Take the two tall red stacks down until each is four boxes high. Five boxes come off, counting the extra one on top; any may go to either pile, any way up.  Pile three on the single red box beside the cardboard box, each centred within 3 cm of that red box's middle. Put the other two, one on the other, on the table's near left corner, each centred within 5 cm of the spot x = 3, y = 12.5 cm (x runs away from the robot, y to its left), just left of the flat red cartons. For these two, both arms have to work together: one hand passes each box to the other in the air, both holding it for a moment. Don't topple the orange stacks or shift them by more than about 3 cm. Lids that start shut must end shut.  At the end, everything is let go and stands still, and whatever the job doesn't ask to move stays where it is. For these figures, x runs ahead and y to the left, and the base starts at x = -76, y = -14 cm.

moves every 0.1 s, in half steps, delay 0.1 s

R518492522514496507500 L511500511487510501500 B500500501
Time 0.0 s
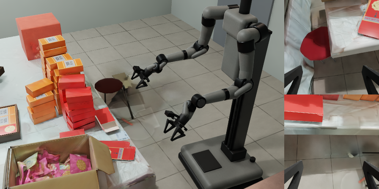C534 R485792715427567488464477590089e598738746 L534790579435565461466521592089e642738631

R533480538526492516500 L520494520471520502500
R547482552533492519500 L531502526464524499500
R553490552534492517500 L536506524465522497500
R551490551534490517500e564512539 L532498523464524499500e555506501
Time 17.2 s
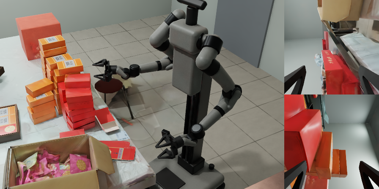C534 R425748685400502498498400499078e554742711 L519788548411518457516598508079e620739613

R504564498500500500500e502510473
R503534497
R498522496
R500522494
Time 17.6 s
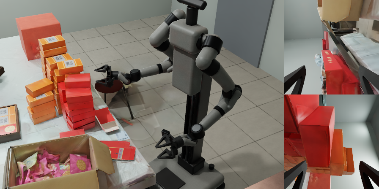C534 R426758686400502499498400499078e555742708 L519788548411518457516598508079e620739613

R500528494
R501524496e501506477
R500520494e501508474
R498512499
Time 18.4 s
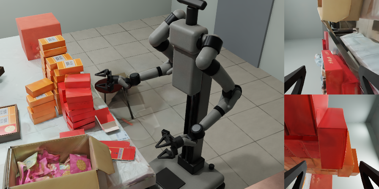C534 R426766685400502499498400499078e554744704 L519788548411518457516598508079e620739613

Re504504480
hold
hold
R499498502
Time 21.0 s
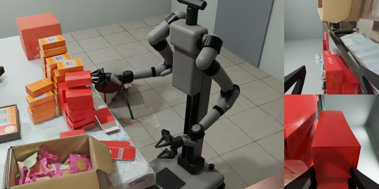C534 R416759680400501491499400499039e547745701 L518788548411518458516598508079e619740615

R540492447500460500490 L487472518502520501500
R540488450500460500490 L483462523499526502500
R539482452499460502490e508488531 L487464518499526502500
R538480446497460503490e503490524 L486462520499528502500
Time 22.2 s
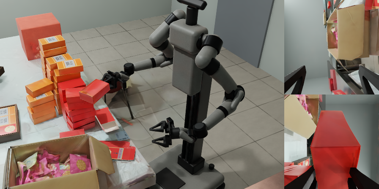C534 R440754648441502420499400498039e545739718 L510770561402516507516599500079e621735603

R538480446497460503490e459500499 L486462520499526502500e478500479
R541482446496458502490e458502491 L484462515500524503500
R540482444497460500490 L483462514500524503500
R540482444497460500490 L484464515500524503500
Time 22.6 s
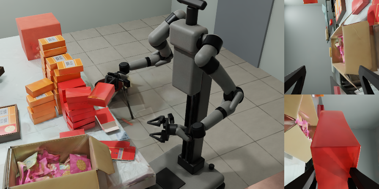C534 R448752638465502406500400498039e536738720 L507763566404515525515599497079e618734597

R540484447497458500490 L488468514500522503500e474500481
R540480447497458500490 L491472511500518506500e469506490
R537480450497460500490e443500475 L489472509502516507500
R539480449497460500490e447504463 L489474509502516507500
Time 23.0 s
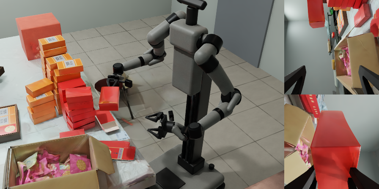C534 R457751627493503400499400498039e524737719 L506758570409514539513599496079e613734593

R538480446496460502490 L489472509503516508500
R538482446497460503490 L491474511503514508500e466510497
R536482449497460500490 L491474511503514508500e465512501
R536480452499460502490 L488476511503514508500
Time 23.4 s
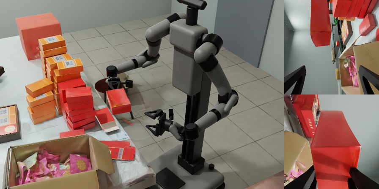C534 R465749616522501402500400499039e513736712 L504754573413508549508600498079e609733590

R532480456497464503490e450492447 L489478507502514507500
R519482469496476502490e470498456 L493480505500510506500
R516482472496482499490 L495482503502508504500
R521488476498480499490 L496486505502508504500
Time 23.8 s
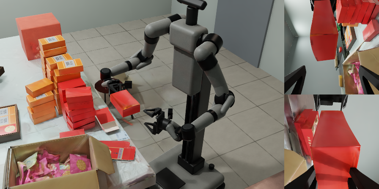C534 R471747609542502409501400498039e504734704 L503751574417506556505600498079e604734588

R519488477497482500490 L496484505503506505500e482506503
R514486480496486499490 L496486505502504504500e483508504
R514490483496488499490 L496490502502504504500
R510492488498490499490 L497494500
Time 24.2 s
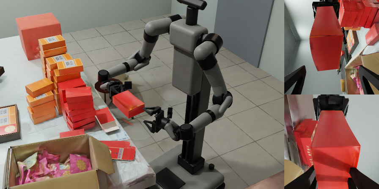C534 R474746605552502414501400499039e500733699 L502749576420503559503600499079e602734588

R506490492498494499490 L496488502502506504500
R503490497 L496482505503508505500
R504492498 L493480505502510507500
R504494498 L496484505502508504500
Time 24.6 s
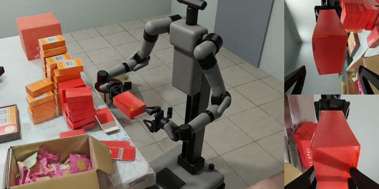C534 R475746604554502416501400498039e499733697 L502748576422501562502600500079e600734587

R504494498 L496488502
R501496498 L500494500
hold
hold
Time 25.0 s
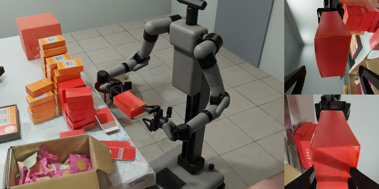C534 R475746604554502416501400499039e499733697 L501747576423500564500600500079e598734586

hold
hold
hold
L484498515499502502493
L468496531500506500493
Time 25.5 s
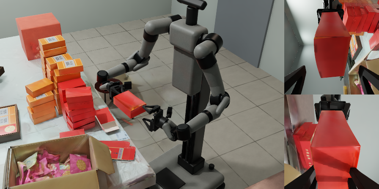C534 R475746604554501416501400499039e499733697 L501746577424500565500600501077e598734586

L456496542500508500490
L454492535500506503494
L471496515499502502460
L487500502500498500460
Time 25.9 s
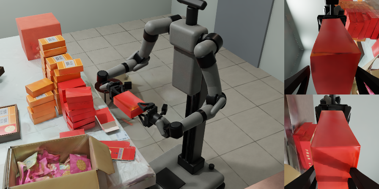C534 R475745604555501416501400499039e499733697 L494745585428499570500600501052e593734587

L497500497500498500460
R502506501 L497496497500498503462
R502504501 L497496497500498503462
R500504503 L497498497500498500462
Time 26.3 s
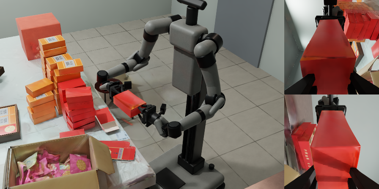C534 R475745604555500416500400500039e499733697 L494746585428500569500600501039e592734587

L498498496
L497498497
L497498497
hold
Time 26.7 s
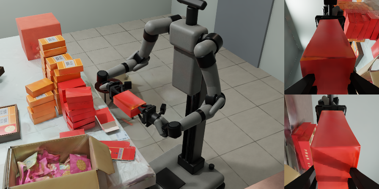C534 R475745604554500416500400500039e499733697 L493746585428500569501600501039e593734587

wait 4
R500502500500500500540
R500502500500500500540
R501500498500500500538
R500500500500500500517 L503500505
L503500505
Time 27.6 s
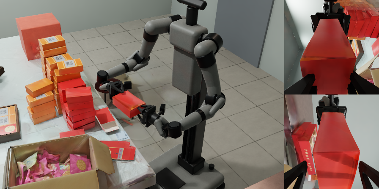C534 R475745604555500416500400500078e499733697 L493746584426500568500600501038e593734587

L502500504
hold
hold
R485500521500516500500
R468500544500530500500
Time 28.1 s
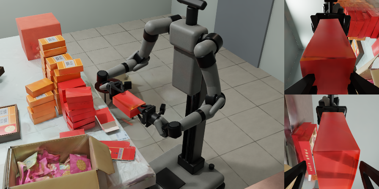C534 R474744604552500415501400501079e501733700 L493746584427500568500600501038e593735587

R456508560504538498500 L502526494498484496490
R459516557507536498500 L505552488495468490490
R459514554510536498500 L509570484496460486490
R456514552511536496500 L512576489497462485490
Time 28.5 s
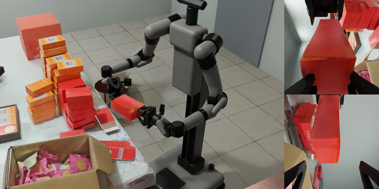C534 R465745616527503404500400497079e508734712 L493753582417506555506600498038e598737593

R457514553512536495500 L509566487496462486490
R457516553512536495500 L509566487493462486490
R459514551512536495500 L507566485495460488490
R457514550512536495500 L506564487496460489490
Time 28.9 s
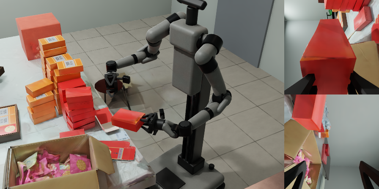C534 R455747627502511401496401489079e517733721 L495766578406516531516599496038e605742606

R457512550511536496500 L508568488496460489490
R456512552511536496500 L507566485497460492490
R456512552510536495500 L507564482498458493490
R456512552510538495500 L506560484498458496490
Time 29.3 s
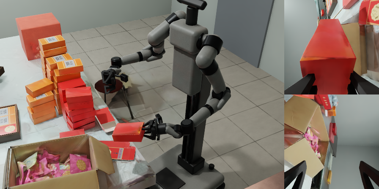C534 R445750637477519405491402482079e527734725 L497780574403525502525597499038e607745619

R456510552510538495500 L506560490498460499490
R456508552510538495500 L509564487498460499490
R453508555510538495500 L509566484498458499490
R455508553510536495500 L507562485498458499490
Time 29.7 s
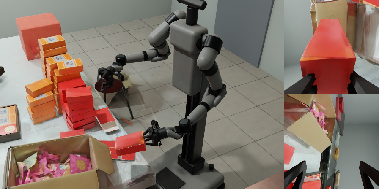C534 R437751646456526414484404479079e534735724 L498792571406527478527596504038e604746629

R453510552511536496500 L506562487497460500490e468502525
R451510551511538496500e528522464 L507562485497460500490e464502514
R447510547512538495500e519524456 L506564490497470500490
R441506542511540493500 L499556489496478502490
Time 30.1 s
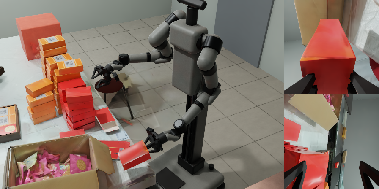C534 R428755657437535430474406477079e539738720 L501808569416530454527595513038e597747634

R435496524511538493500 L493550489496490502490
R435498508509536489500 L493554489
R434500497509532487506 L498528487495498503490e511532465
R431498488508530488506 L499510492493500502490
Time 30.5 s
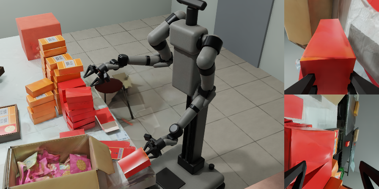C534 R415755663425546453460411477080e537743712 L500818569420530448526595515038e590748630

R439506479506526487506 L504506495
R449500480505520488500 L503504500
R456498486505516491500
R475500492501510496500
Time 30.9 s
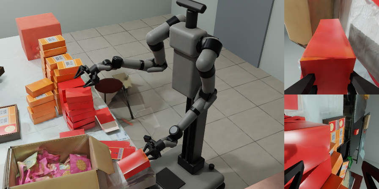C534 R404755659422554468450416480086e527747705 L499819567419528448525596513038e592751628

R481500492501508496500
R481502494502510494500
R482508493501508493500
R482500493501508496500
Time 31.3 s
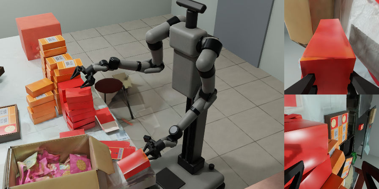C534 R400755658422557474446418482086e522747701 L499818567420528447525596512038e592751628

R484502494501508496500
R487504491501506496500
R485502495501506496500
R487502494501506496500
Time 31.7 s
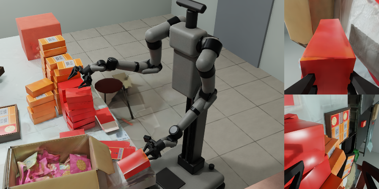C534 R397755657423559478443420484086e519747699 L499818567420528447525596512038e592751628

R494502495
R497504497
R500506500
R500506500
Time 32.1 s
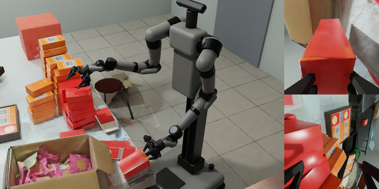C534 R396755656423560479442420484086e516746697 L499818567420528447525596512038e592751628

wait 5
R477506496501500496500 L496510505
R452508491504500493500 L491520508502502501490
R439502488502498491500 L490528515
R436498485502498494500 L484524513
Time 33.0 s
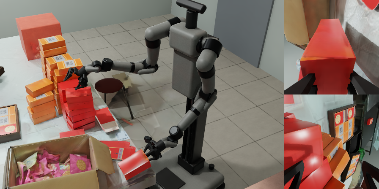C534 R390757656426564481437424484086e511745695 L500822569420530448527595513038e592752628

R438502487501498493500 L479518509499504504490
R441504483501498493500 L482522506
R442508485502498491500 L487510502499502504522
R439504482501496493500 L493502502499500504522
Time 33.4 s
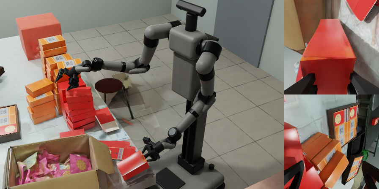C534 R378758654430569483433428483086e498742691 L498826571419530450527595513039e591756628

R452520485500496494500 L494500498508500488533
R462528489500498497500 L491508498513500472517
R481546492 L490514499517500465521
R494556495 L496520499516500463514
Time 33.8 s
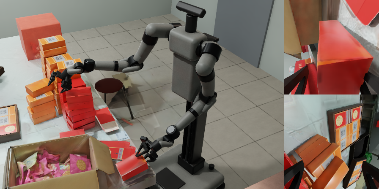C534 R369763652433573483430431482086e490736687 L494825570423541452537591518074e593757629

R517536501 L512516508512500474512
R537514503 L527512515509500484506
R544502506e537536534 L546516520505500491500
R544506516e537532534 L550516527
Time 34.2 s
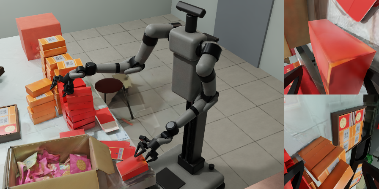C534 R373768652433572482431431481086e493739688 L496826570430555455551583523088e597757631

R547514519 L551498523e558494510
R548516515 L551484517e564492505
R538490517 L549468507
R527464515 L549464505
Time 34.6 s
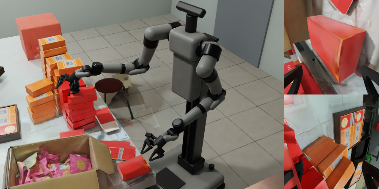C534 R381767653433572482431430480086e499744693 L505822574430555455551583523088e607755633

R524450515499502504500 L545460496503500500500
R528446513497502510500 L542460488500502503500e561484481
R543466518496506520500 L531460479499504510500e554486465
R554488523495508527500 L526462467495504515500
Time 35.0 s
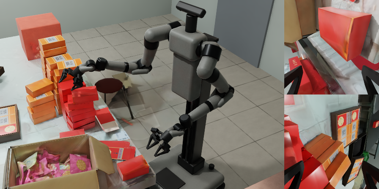C534 R388755655428567482436425483086e507747697 L513810571428553455548585522088e618751632

R563504522494506532500e590540530 L518460455493504518496
R566508522493506533500e592534528 L509460458493508520500
R565504519491506535500 L508460457493508523495e520494452
R566506515493506533500 L509460452493506523500e519492450
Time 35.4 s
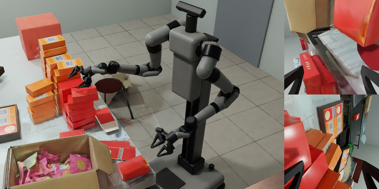C534 R400754658413546482455411490086e523753701 L516801562420539455535592517084e623749626

R565504519493508533500 L510458448492506522500
R565502516493506533500 L509458450493506520500
R565504519494506532500 L508460454493506520494
R565506519494506529500 L509458450492506522494
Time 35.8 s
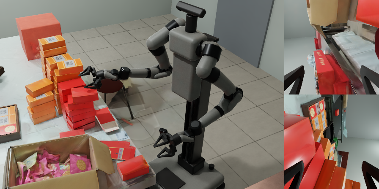C534 R412754661404522485478403496086e540755702 L518792552413523456521597510081e625748619

R567508517496508523500 L506478468497504513500
R565510516497508519500 L502496488
R564512515498506514495 L500504503
R563516519498506512495 L500506503
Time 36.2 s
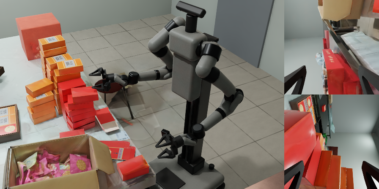C534 R425755664401508489492400498085e552754703 L519788548412517456516599507078e624748616

R561520518499506510493 L502506501e494510513
R559526517499506510500e543488518 L502506501e493512515
R538542511499504507500e521494515 L503504497
R517560504 L502508501
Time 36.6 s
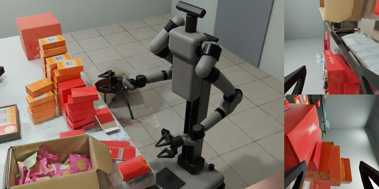C534 R435758667400501493499400499079e560752704 L518787548411516457514599508078e624748617

R506566502 L503508500
R501548498 L501506498
R500536497
R500520497 Le493512515
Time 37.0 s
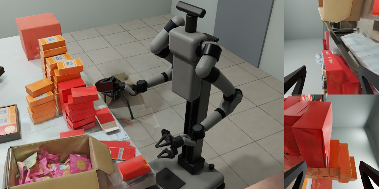C534 R437770668400501494499400498079e560752705 L518788548411517457515599508078e624748617

R500516497 Le491512516
R500518497
R498522499
R498518499
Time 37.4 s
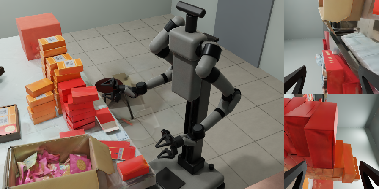C534 R437774668400501494499400498079e559753704 L518788548411517457515599508078e623749619

R498514499
R500514500
R500516500
R499512502 Le494510513
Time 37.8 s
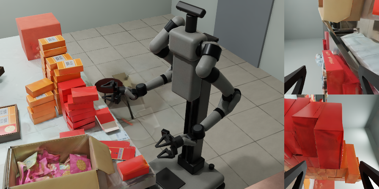C534 R437777668400502494499400498079e558753703 L518788548411517457515599508078e622749619

R499504502 Le494510513
hold
hold
hold
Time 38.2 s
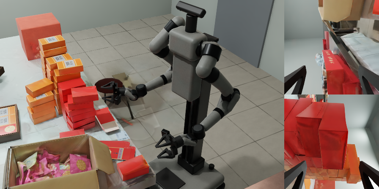C534 R437778667400502493498400498079e558753703 L518788548411517457515599508078e622750620

R483500499499496502495
R464500496499492502495
R454498498500490503494
R454498495502490501500
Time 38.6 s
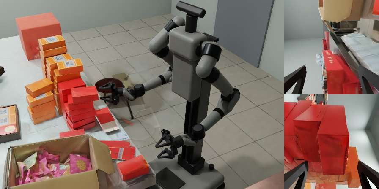C534 R433778667401501490499400500073e555754703 L518788548411517457515599508078e622750620

R456502496500490500494
R456500496500490500495 Le492506512
R472500499502494501460 Le492506512
R489500501501498498460e495504493
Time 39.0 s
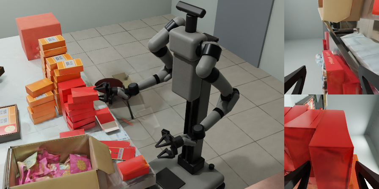C534 R424777665401500484500400500059e548755704 L518788548411517457515599508078e621750621

R499502502501500498460e504504493
R499502504500502500462
R499504504503500500462
R499502504502500501462
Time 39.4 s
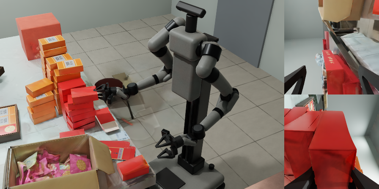C534 R424778665402501483499400500038e547755703 L518788548411517457515599508078e621750622

R507476495
R512450486
R524448468500484503490
R533468455500470500490
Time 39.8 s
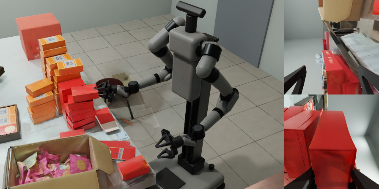C534 R425772664402501482499400499038e549754705 L518788548411517457515599508078e621750622

R537484453500462500490 L494490510499512502500
R535492462500462500490 L486478522499524502500
R534488460500460500490 L482468524499530502500
R535484456499458502490 L481462523499530502500
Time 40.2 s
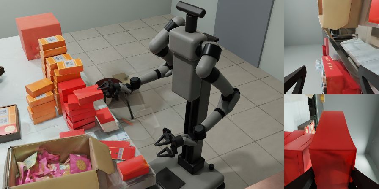C534 R433770654411503455498400498038e550751714 L517787553407518469517598507078e622749618

R535482456499458502490e488490526 L477458520497532503500
R535484456499460502490e486494520 L479462522499532502500
R534486458499462502490 L480462520499530502500e496494462
R536488457499460502490 L480464520499530502500e490496465
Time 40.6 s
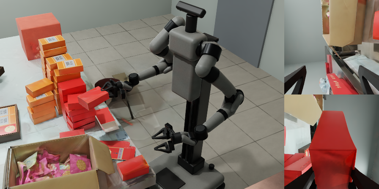C534 R439767646425502434499400498038e547749719 L514780557402517488517598503078e624747611

R532486459499460502490 L479464522500530503500
R531484458497460500490e465498507 L480466520500530503500
R534482458496460502490e464502499 L481466523499532502500
R531482458496462502490 L481466526500532503500
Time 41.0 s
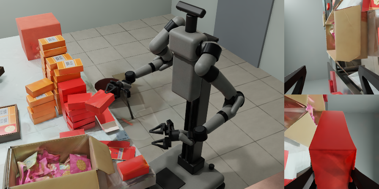C534 R447765636450503413499400498038e539746724 L510773563402517512517599499078e622745602

R529482459499460502490 L482464521500530503500e477494459
R532480456497460500490 L483464520500528503500e473496464
R536482455496460499490e449502488 L482468518500526506500
R539482454496458499490e450506478 L482470518502524507500
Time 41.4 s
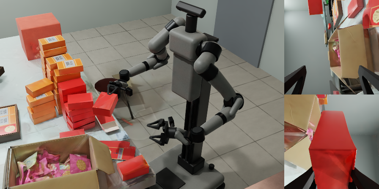C534 R453763629472503404500400497038e530745724 L507769567406516530516599496078e619743595

R532482456497460500490 L485470514503520508500
R532484456499460502490 L488472511503518508500
R535486459499460502490 L488474511504518511500e461514493
R535482459496460502490e446504459 L487476512502518510500e456518499
